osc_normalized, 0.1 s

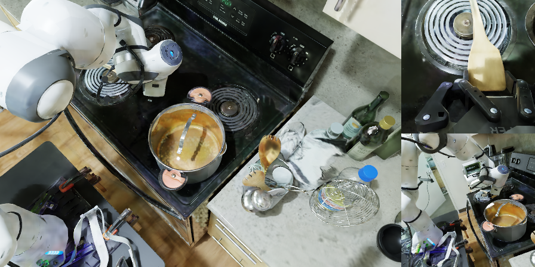R 564 193 35, -3 56 -83, 100 4 0, 62. Camera 208 -416 936, 34 29 -89, 66 -75 1

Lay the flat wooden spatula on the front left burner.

[-0.001, -0.003, -0.019, 0.000, 0.000, 0.000, 0.48]
